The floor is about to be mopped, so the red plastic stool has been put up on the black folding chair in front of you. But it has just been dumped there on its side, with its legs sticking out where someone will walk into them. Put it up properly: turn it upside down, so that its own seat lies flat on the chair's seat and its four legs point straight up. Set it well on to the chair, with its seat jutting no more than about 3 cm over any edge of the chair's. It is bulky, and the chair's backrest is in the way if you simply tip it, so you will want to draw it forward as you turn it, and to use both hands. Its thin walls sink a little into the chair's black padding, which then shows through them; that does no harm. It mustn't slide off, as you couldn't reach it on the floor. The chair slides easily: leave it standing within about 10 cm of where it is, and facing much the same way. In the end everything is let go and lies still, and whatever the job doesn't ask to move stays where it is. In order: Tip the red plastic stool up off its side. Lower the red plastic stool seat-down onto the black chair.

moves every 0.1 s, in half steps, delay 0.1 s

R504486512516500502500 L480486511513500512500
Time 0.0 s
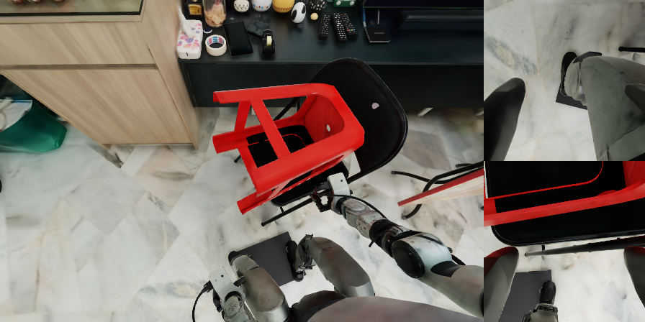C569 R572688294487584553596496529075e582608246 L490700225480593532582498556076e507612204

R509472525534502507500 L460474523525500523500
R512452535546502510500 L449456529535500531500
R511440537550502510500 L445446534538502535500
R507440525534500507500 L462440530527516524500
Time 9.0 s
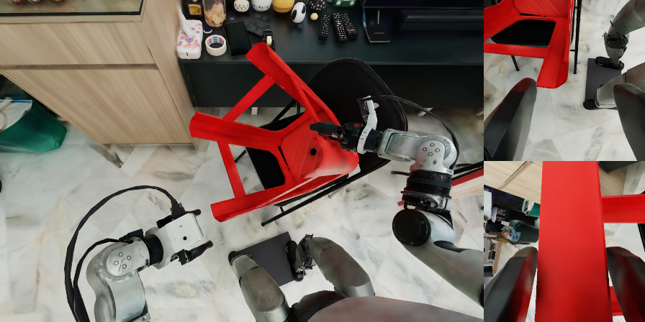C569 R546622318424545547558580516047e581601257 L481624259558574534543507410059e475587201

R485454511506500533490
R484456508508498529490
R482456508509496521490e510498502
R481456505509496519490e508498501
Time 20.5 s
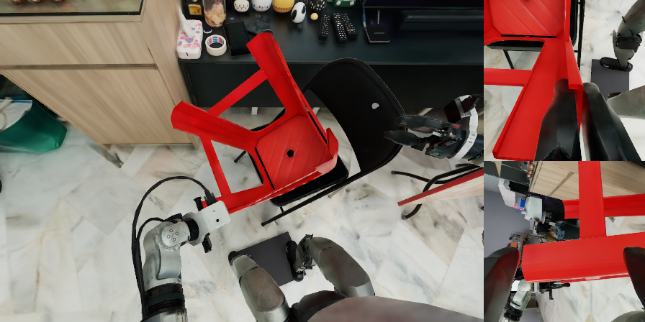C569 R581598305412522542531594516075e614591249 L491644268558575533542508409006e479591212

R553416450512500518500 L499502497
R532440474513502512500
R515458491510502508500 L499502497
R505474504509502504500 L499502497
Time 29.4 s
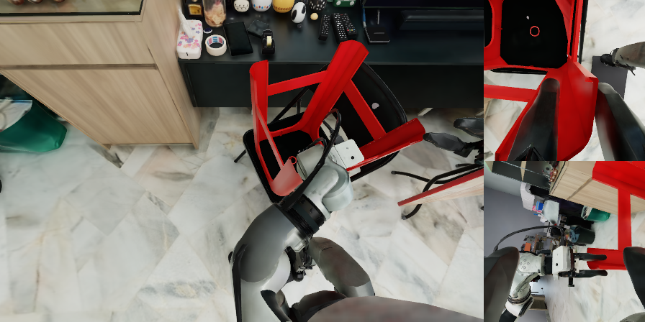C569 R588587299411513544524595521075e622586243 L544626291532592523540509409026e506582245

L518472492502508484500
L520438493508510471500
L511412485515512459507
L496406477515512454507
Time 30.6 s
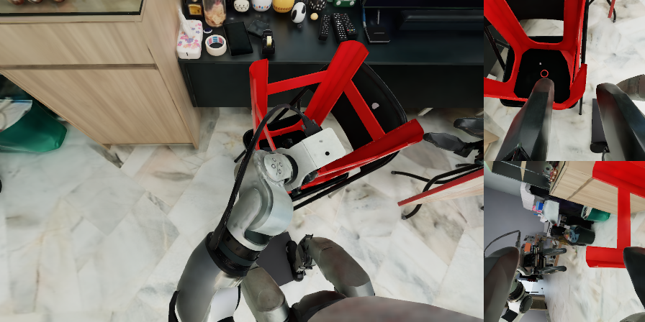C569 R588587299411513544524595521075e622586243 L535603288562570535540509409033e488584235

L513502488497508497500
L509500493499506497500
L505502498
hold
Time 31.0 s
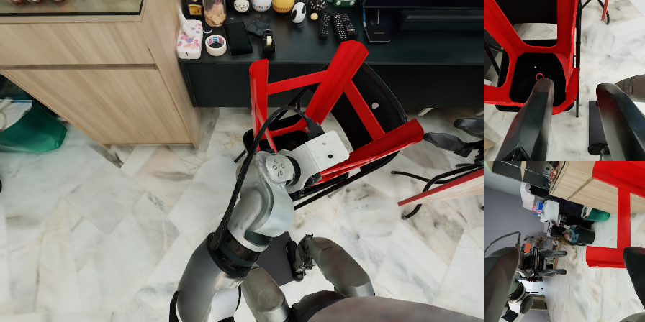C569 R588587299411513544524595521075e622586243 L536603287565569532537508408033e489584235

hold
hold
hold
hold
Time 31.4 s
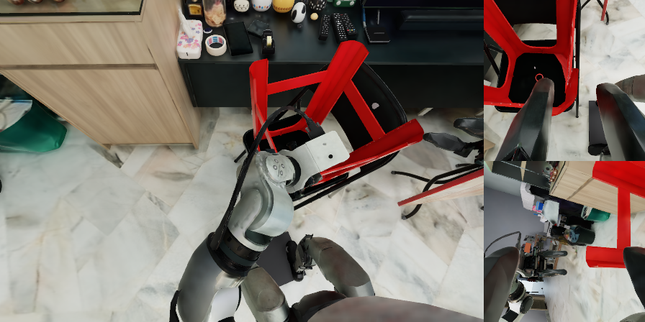C569 R588587299411513544524595521075e622586243 L536603287565569532537508407033e489584235

hold
hold
hold
hold
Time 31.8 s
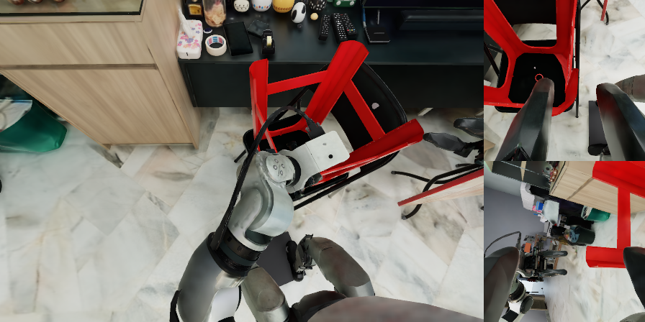C569 R588587299411513544524595521075e622586243 L536603287565569532537508407033e489584235

hold
hold
hold
hold
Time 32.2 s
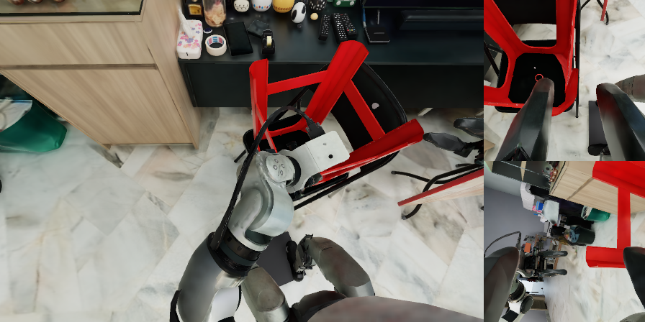C569 R588587299411513544524595521075e622586243 L536603287565569532537508407033e489584235

hold
hold
hold
hold
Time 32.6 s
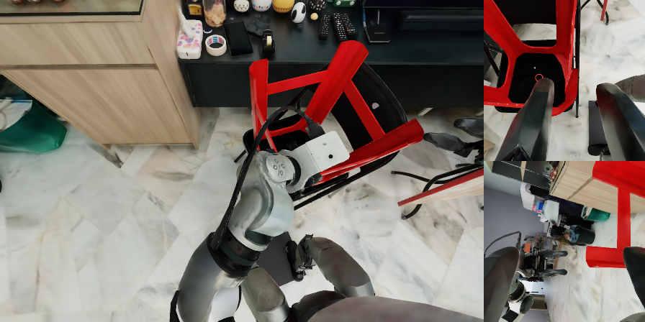C569 R588587299411513544524595521075e622586243 L536603287565569532537508407033e489584235

done
